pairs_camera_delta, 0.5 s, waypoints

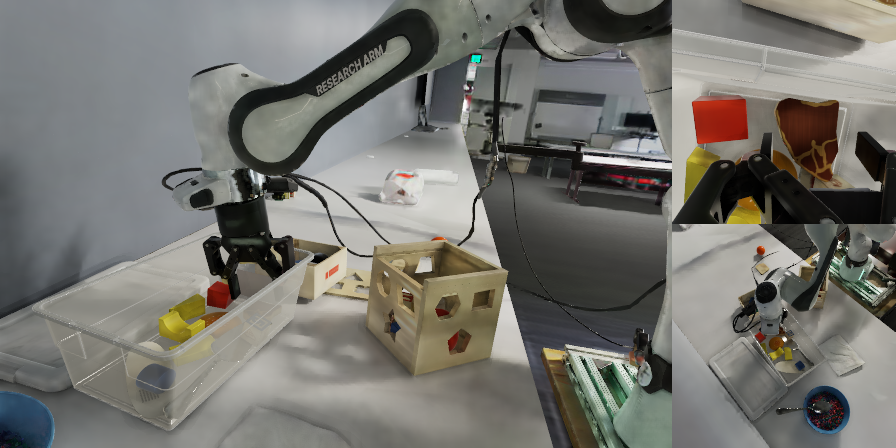R -128 115 675, 10 93 35, 97 -1 -25, 72. Camera 357, 8 -96 -29

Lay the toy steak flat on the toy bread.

position x=-1 y=+25 z=+7 rotation rx=+0.1 ry=+0.2 rz=-0.1 grip=-1
